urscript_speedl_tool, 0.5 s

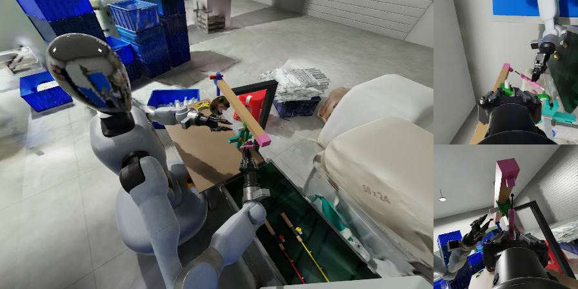R 142 646 525, -5 -27 96, 91 39 16, 14. L 65 565 595, 84 -20 -50, 9 97 -23, 29. Camera 1304, 0 76 65, 100 0 0

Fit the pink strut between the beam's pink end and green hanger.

speedl(in_tool([0.002, -0.007, 0.010, 0.02, 0.03, 0.03]), a=5) # right
rq_move(255) # right
speedl(in_tool([0.000, 0.000, 0.000, 0.00, 0.00, 0.00]), a=5) # left
rq_move(180) # left
